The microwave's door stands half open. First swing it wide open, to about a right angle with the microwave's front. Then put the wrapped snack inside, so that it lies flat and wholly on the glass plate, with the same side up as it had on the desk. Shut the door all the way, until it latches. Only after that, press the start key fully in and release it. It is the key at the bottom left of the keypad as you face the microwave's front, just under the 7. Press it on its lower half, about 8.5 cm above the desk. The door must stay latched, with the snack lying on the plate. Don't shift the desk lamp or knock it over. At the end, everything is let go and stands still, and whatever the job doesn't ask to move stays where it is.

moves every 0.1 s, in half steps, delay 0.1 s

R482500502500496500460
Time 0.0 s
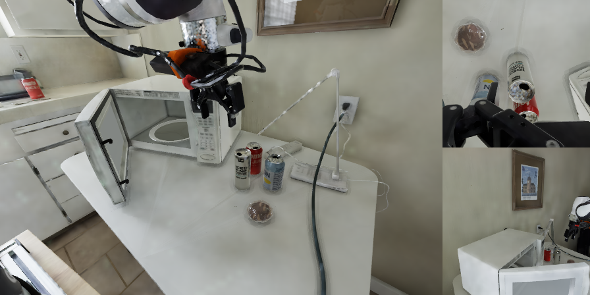C530 R497548358508599512425498566088e414437271

R463500506500492500460
R418500513498484500460
R379496517498476500460
R345492517498470500460
R326488513498468500460
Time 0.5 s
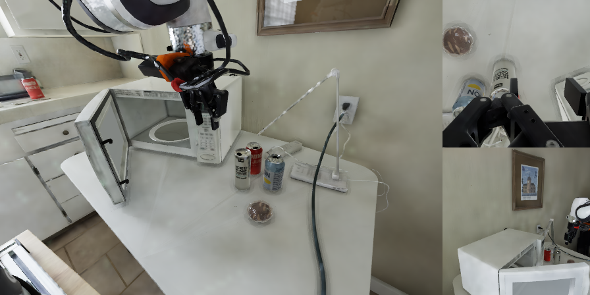C530 R486550362506599511419498559048e413437270

R318486508498468500460
R316486506498468500468
R316488506498470500478
R318490508498470500489
R327490515498470502500
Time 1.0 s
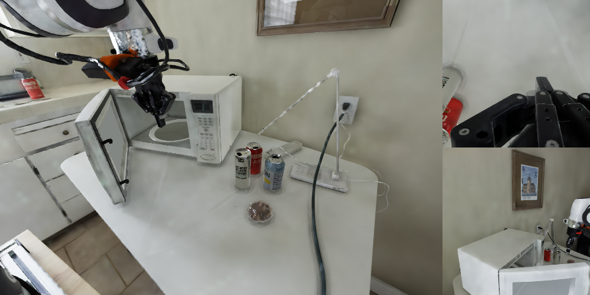C530 R453549367505599510408500539000e405438261

R337490522500470502500
R349490535500470502500
R358492544500470502500
R364492543498472502500
R368492548498476504500
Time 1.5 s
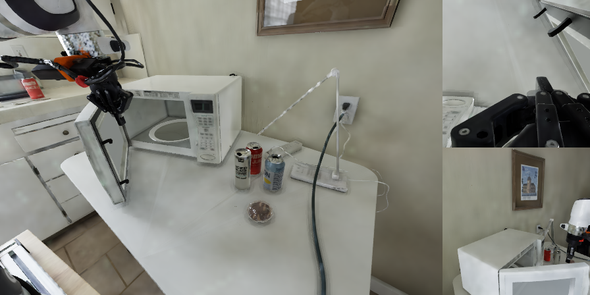C530 R423549373503599511401502517000e403439257

R373494538498480504500
R374496528498484504500
R373500520498486504500
R371500516498488504500
R373498522498488504500
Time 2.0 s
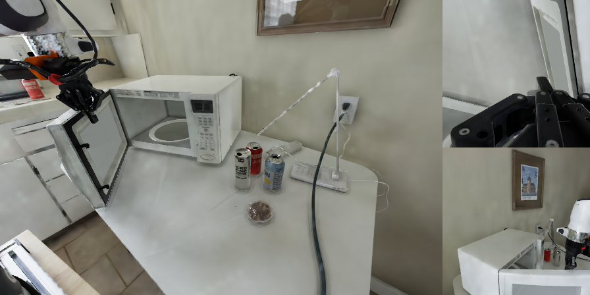C530 R402549378502599511400502503000e404438260

R374498530498488504500
R377498540497488506500
R380498551497488506500
R383500559497488506500
R388502566498488504500
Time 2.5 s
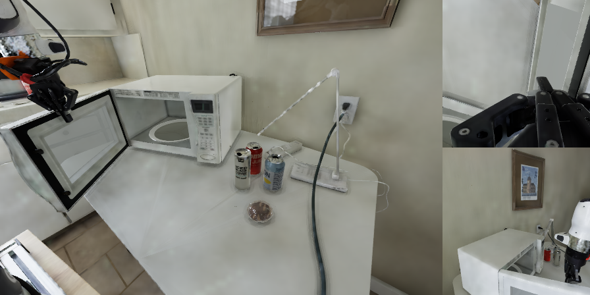C530 R378548382501599512400502492000e403438267

R408502562498490504500
R427504556498492502500
R455502543
R475502529
R488498521
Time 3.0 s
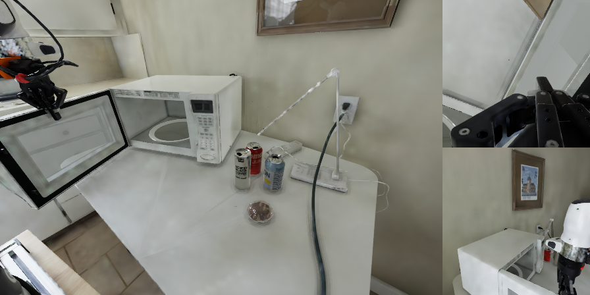C530 R364549389498599511401500486000e402438278

R492494515
R495492511
R495492511
R495494508
R496498504
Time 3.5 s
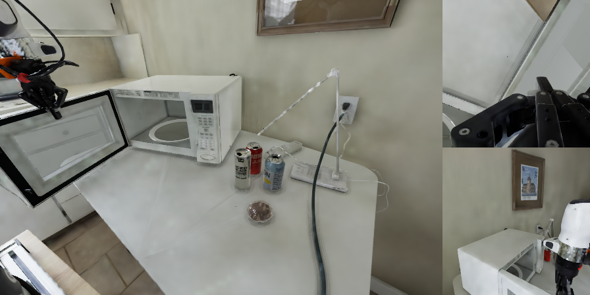C530 R363548391498599511401500486000e403438280

hold
hold
hold
hold
hold
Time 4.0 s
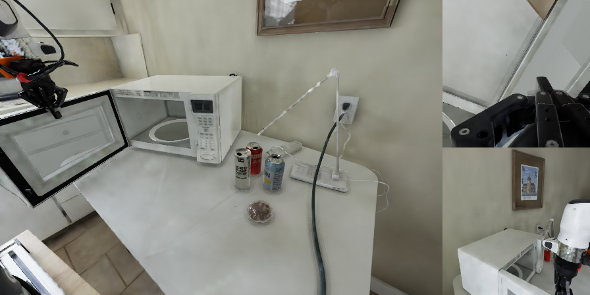C530 R363549392498599511401500486000e403438281

hold
R519500494
R538502488
R581504479500510500540
R620506467502518500540
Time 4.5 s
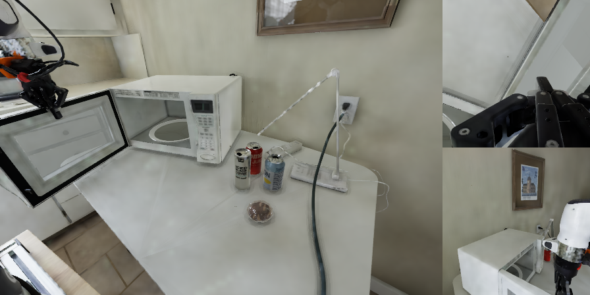C530 R363549392499599510401500486000e403438281

R648506454504536500540
R653504447506550501540
R645504442508562501540
R637504443510570501540
R633504445512572501540
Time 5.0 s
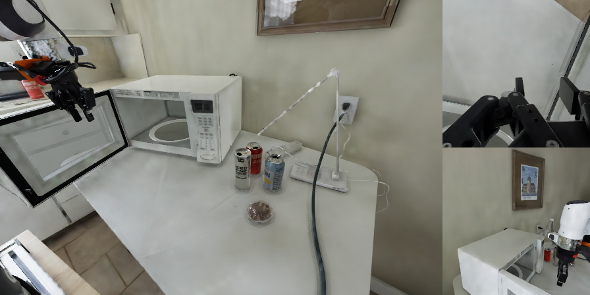C530 R390551387503600508401502514048e404438273

R633506448514574502535
R634506451514574500526
R634508451512574497516
R636508453512574497506
R638510455513574495500
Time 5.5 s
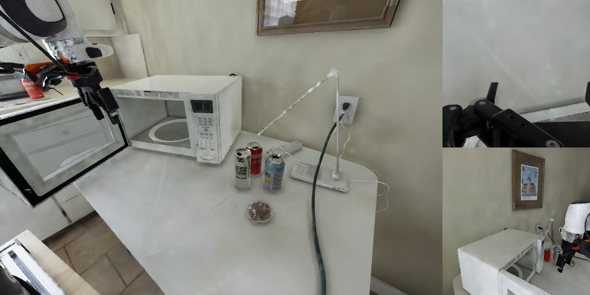C530 R414552379508599508419502558089e401438265

R638510455511574493500
R638512455511574493500
R636512455509574493500
R636512457509574493500
R636512457509572493500
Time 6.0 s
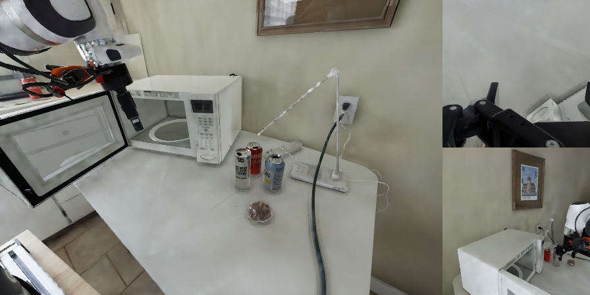C530 R440554372515599504456503590088e399438266

R633516459509572493500
R635528459507568489500
R639538461506564487500
R641556462504552480500
R641570464505544476500
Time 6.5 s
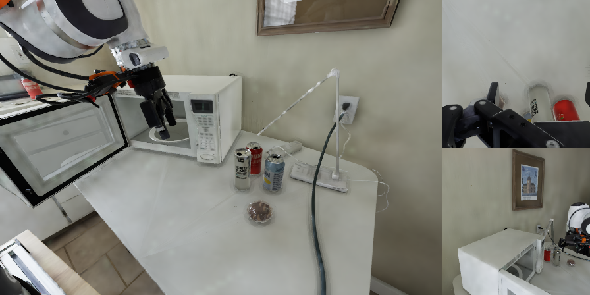C530 R466556362523597498500502600088e400438271

R631586466503528472500
R618596467501518470500
R596598473501508472500
R579594481501500474500
R568590486503496476500
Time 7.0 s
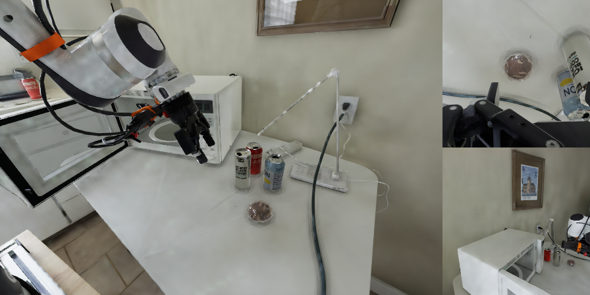C530 R492570352545589490517503599088e413438283

R564588489503492476500
R566594487503490476500
R568602482501490474500
R569602478499492476500
R565604477498494478500
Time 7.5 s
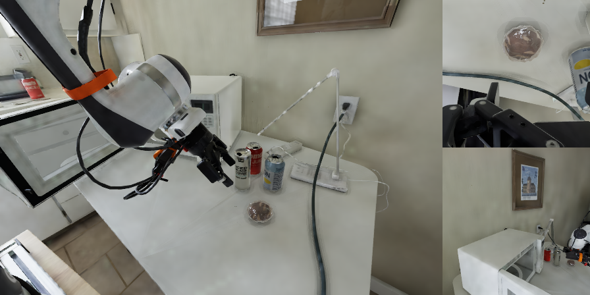C530 R508583347565576492512501599088e432443290

R548588483500494484500
R532574487499496490500
R509552493
R494532495
R484520496497496506500
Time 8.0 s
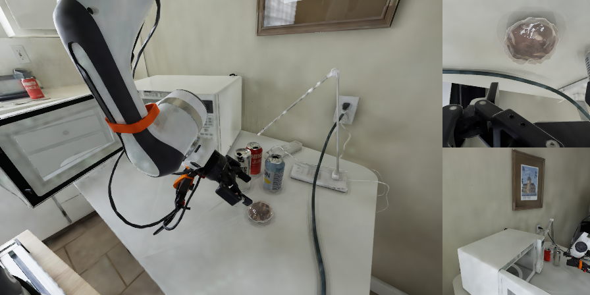C530 R519595344574567493510499599088e447450295

R483512494497496506500
R481512492497498506500
R479512490497498506500
R479512490497498506500
R481512490497498506500
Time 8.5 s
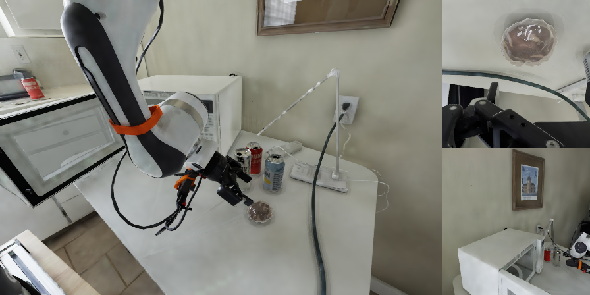C530 R519596345575566494509499600088e448451296

R485508492
R491504495
R496500498
hold
R500496500
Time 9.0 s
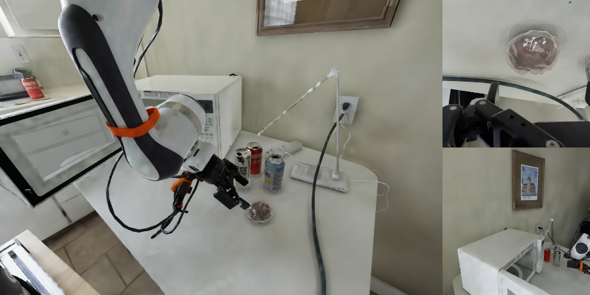C530 R517598344573568494509500600088e448451296

R500494500
R500494500
R502494500
R502494500
R502494500
R500496500
R500496498
hold
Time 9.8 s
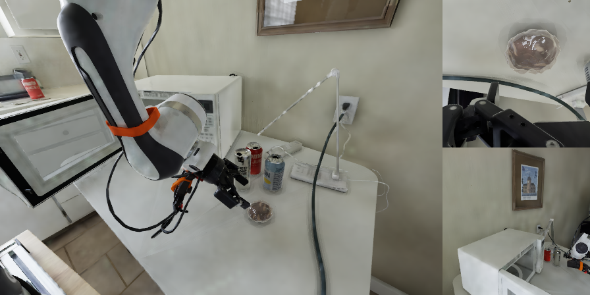C530 R517597344573568494508500600088e448451296

hold
hold
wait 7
R510512499
R520526498500500496500
R536546498501500492500
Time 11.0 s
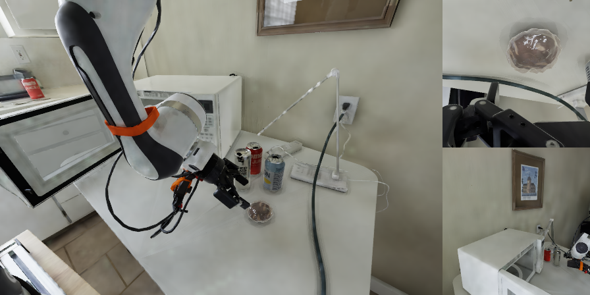C530 R517597343573568493509500600088e448451296

R550568502499500490500
R559582509501500488500
R561590515503500488500
R554586520505500491500e595582515
R546576521505500492500e586576506
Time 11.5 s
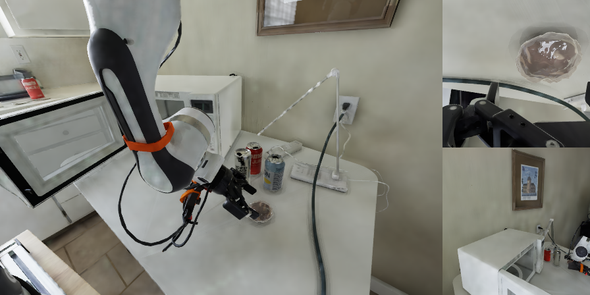C530 R523603340575565492509503600088e454456298

R540566523507500495500
R536556522506500497500
R528542523507500495500
R519530526507500495500
R513522526507498495460e530530497
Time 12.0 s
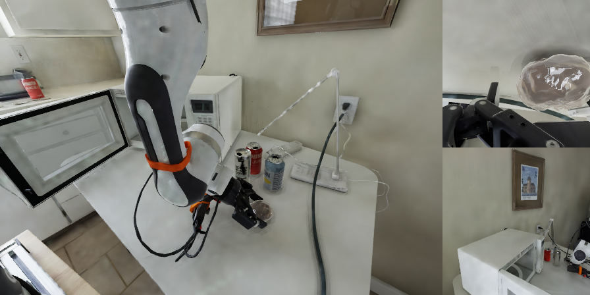C530 R528612340576565491509503600088e464464298

R511518525507498495460e527526497
R512516521507498495460
R512516517507500495460
R508518515504500496460
R503518510504500498460
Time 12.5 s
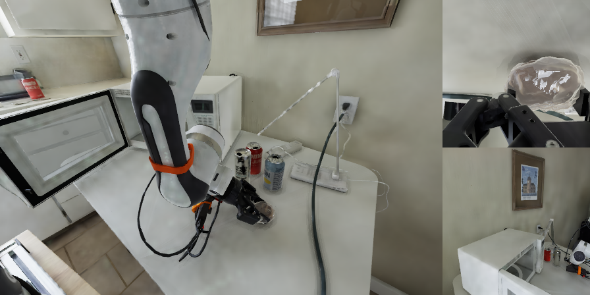C530 R530612342577563493508502600057e466465298

R499518508504500502460
R495518506504500502460
R494518503
R494518503
R494518503
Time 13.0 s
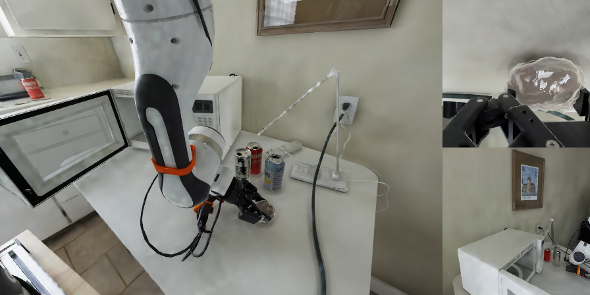C530 R531612342578562493508501600057e466466297

R494518503
R492500501
R492480501
R486442498
R480402496
R469354488e386390455
R456316481e343368450
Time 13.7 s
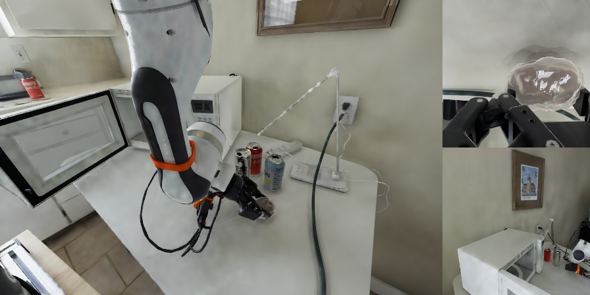C530 R531610344578562494509499600057e466464296

R449312472
R445322466494498499490
R450360464494500499490
R455392467
R465432472
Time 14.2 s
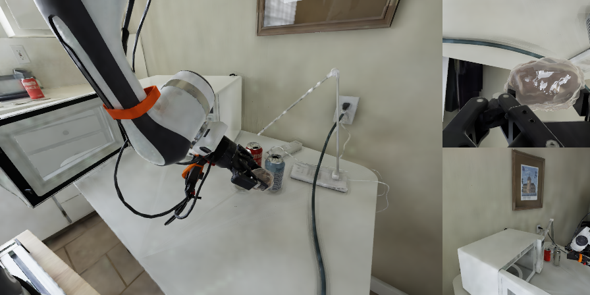C530 R526581344577563494509498600057e443446290

R474460477
R480480482
R483488486
R485488488
R485488490
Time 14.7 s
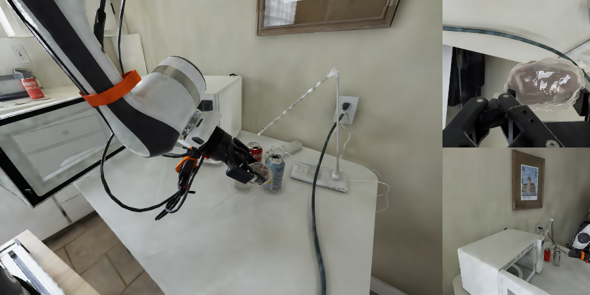C530 R524576342578562494509499600057e435443288

R487486492
R491486493
R494488495
R498494498
hold
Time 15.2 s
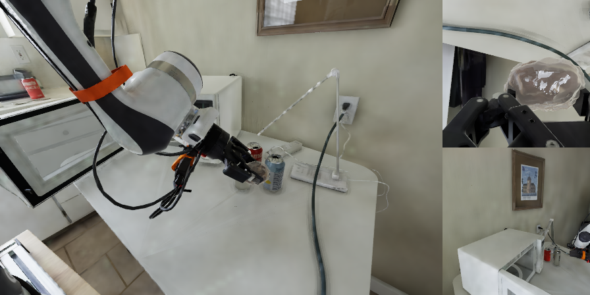C530 R522575341577563493509500600057e432442288

hold
R502506502
R502506502
R502506502
R502506502
R502506502
R502506502
R502506502
R502504502
R502504502
R504502502
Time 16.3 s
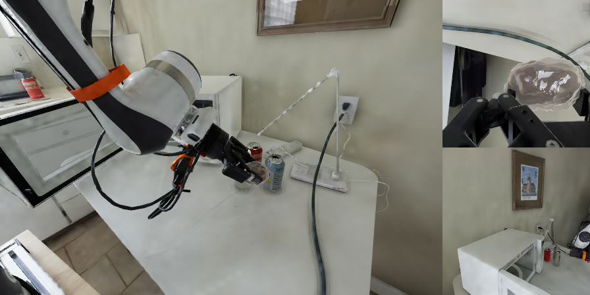C530 R522575340577563493509500600057e431442288

R504500502
R504498504
R504498504
R504498504
R504498502
hold
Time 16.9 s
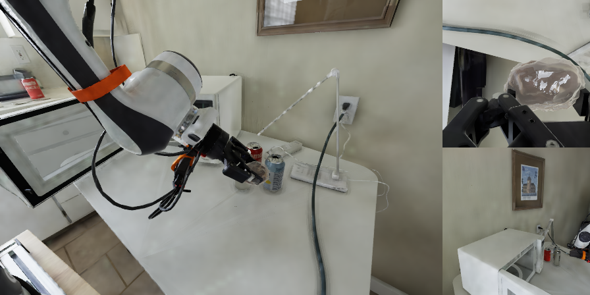C530 R522575341577563493509500600057e432442288

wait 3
R487498511500494498490
R471496523500490498490
R438492551500482498490
R407488572500474498490
R379482589500466498490
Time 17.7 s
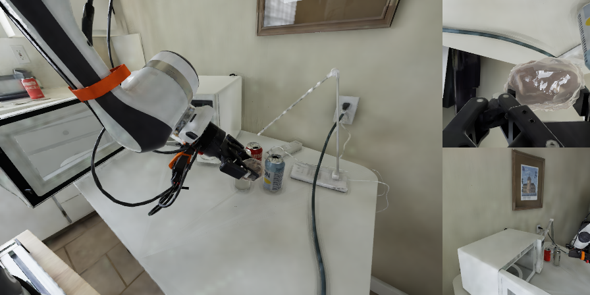C530 R518575346577564497504500600057e431442288

R364472595500462498490
R359466593500462496490
R359462591500462496490
R359466587500464496490
R359470587500464496490
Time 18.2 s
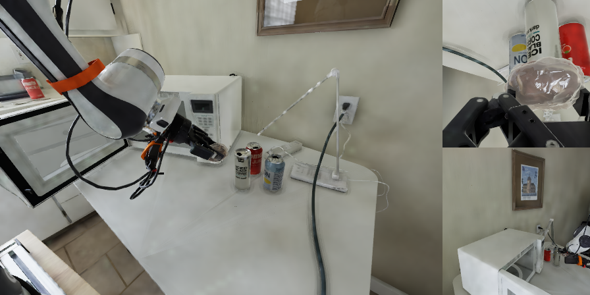C530 R494573368575564517479499598057e423440291

R362478585499464494490
R363484587498462496490
R367492588499462494490
R373498594499464494490
R374506603499462492490
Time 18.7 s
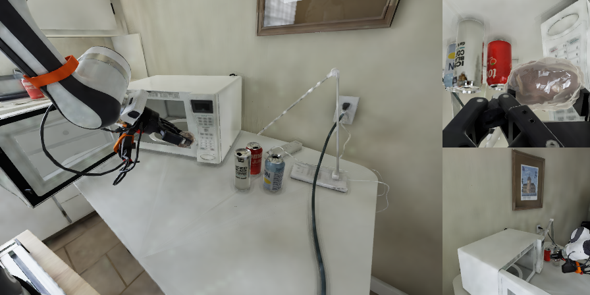C530 R467571388569563536455498589057e417440293

R375518609501462494490
R375530613501462494490
R374540615500462496490
R374548617500462496490e572552595
R372554618500460498490e565562604
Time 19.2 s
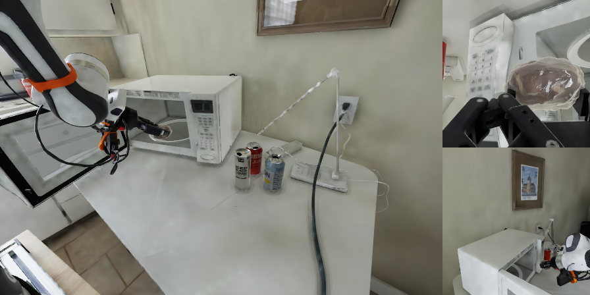C530 R442572407560560553434499576057e422444301

R376558621500462496490
R384560622500462496490
R414564621500468496490
R444566619498474496490
R481568615498482496490
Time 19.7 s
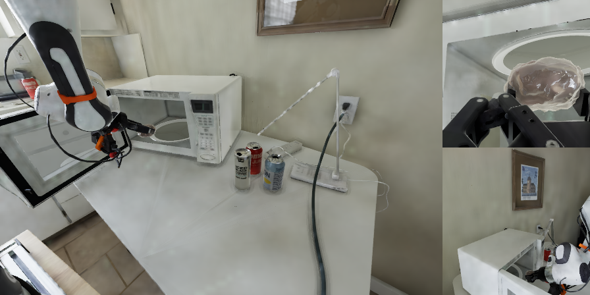C530 R421578426548558566420498559057e431453316

R506568611498488496490
R524568605498492496490
R533566602498494496490
R537564599498494496490
R537560599498494498490
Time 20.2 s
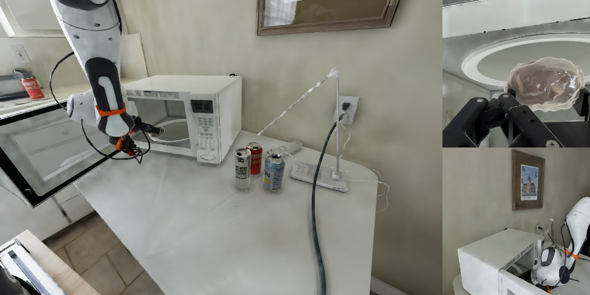C530 R424589446544558569416499555057e440470330

R528556590500492498490
R521552581500492500490
R509546563500492498490
R501538548498492498490
R494530540498492498490
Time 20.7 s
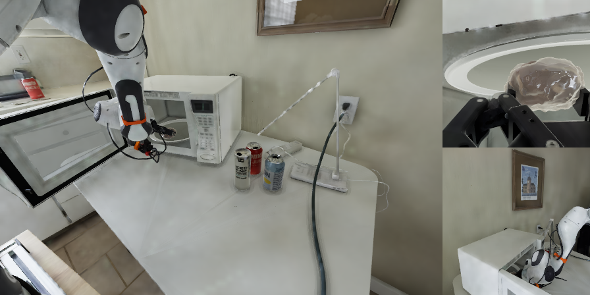C530 R432598459545558568417499555057e444483337

R490526533500492498490
R487524523500492498490
R487524513498492498490
R483522506498492500531
R484522502498492500531
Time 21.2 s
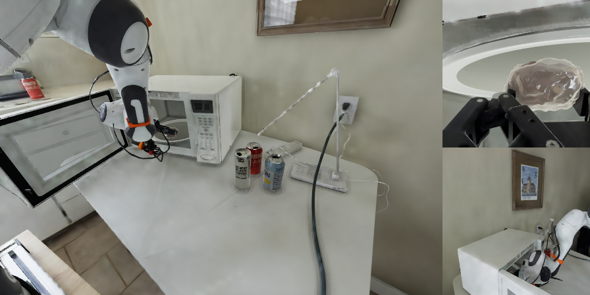C530 R433599464545557569417499555057e444487339

R484522502496492500531
R484518502498492498523
R485508504500494498513
R489498507
R495494506
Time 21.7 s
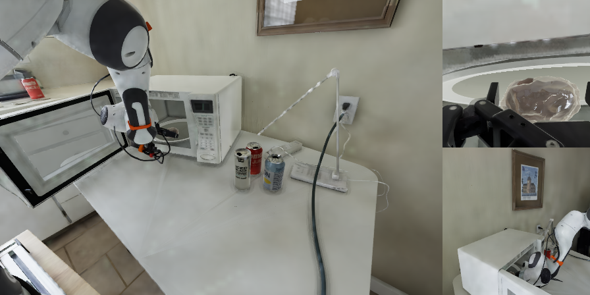C530 R432602464543558569415500553089e444488340

R500496502
R502496498
R504498496
R502498496
R500496496
R500496496
R492488483
R483480468
R470466446
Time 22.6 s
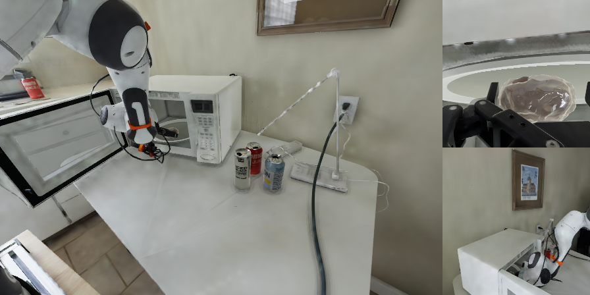C530 R431602464543557570415500552088e443487340

R460452427e480420466
R449430400496502500500e472392449
R445412379494502499500
R444390357488504503500
R447374341483504504500
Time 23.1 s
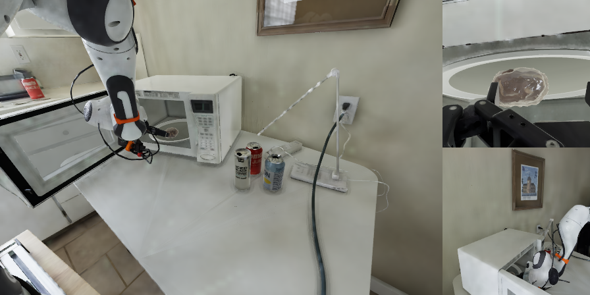C530 R421595454539560570414497550088e440477335

R464360337473502507500
R480352339467498508500
R496358355465496506500
R507372370467496504500
R512406393474496501500
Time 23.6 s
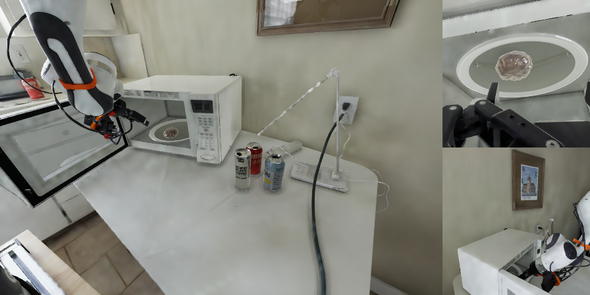C530 R410571433530575559414494550088e431453315

R510434413478498498500
R512470433485498494500
R510492451489498493500
R510506461493498493500
R510512469492500495500
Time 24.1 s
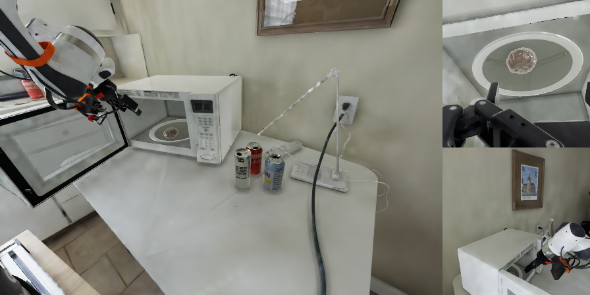C530 R410559424527580554413497549088e418442300

R509512475492500495500
R508510479492500495500
R506506483494500495500
R505502489
R503500492
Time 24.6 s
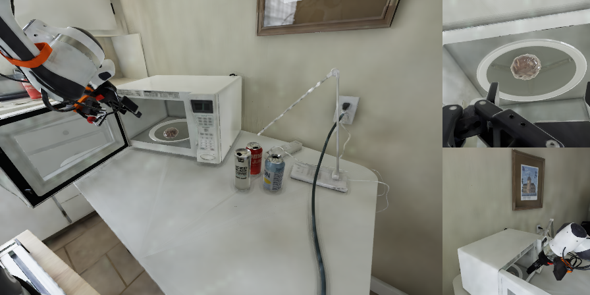C530 R411560421528581552413499549088e418442299

R502498496
hold
hold
hold
hold
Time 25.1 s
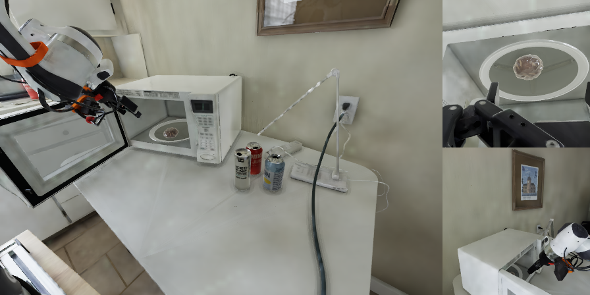C530 R411560420529581551413500549088e416441298

hold
hold
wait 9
R486490496496500504460
R475480489491500505460
R464466482487498507460
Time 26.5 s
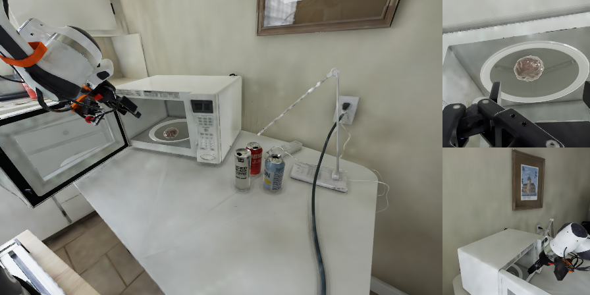C530 R410560420528582549413500550079e415441297

R459452475487498507460
R458442465485498504460
R457438457486498502460
R442424443479498504460
R431410436475498507468
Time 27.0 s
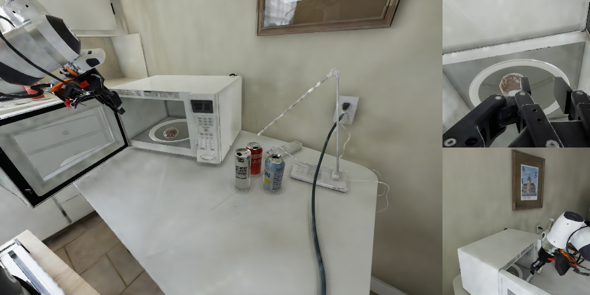C530 R399553416519590538413497549027e406440291

R415394436471498511478
R404384443468498513489
R385396467468498515500
R372414490468500517500
R359444522470500519500
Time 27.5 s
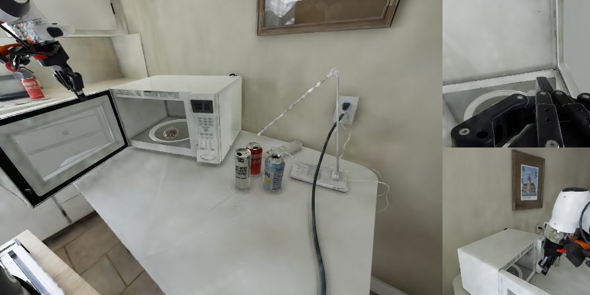C530 R378537404511598519412501548000e397439281

R348470549472504519500
R346498567474506519500
R350518578476508517500
R377552571482508514500
R403578562489508511500
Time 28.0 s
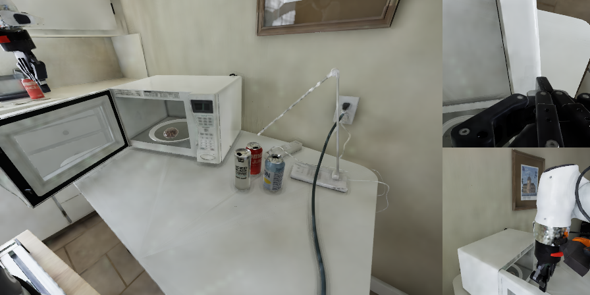C530 R348531406503600504411501546000e406442300

R456596537493508505500
R500598516498508500500
R542568499504506498500
R568542486510506497500
R588520472513502493500
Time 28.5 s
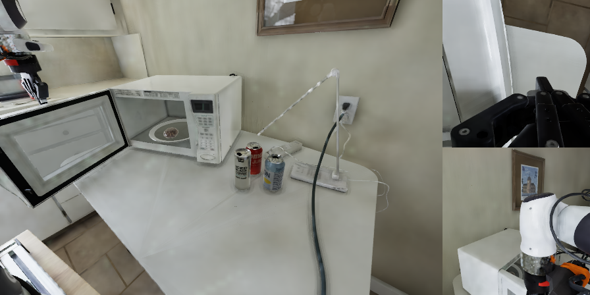C530 R340546408498600496411500546000e410449315

R599504459515500494500
R617498447515498490500e445436349
R634498439517498488500
R661500432520496484500
R683498430524496483500
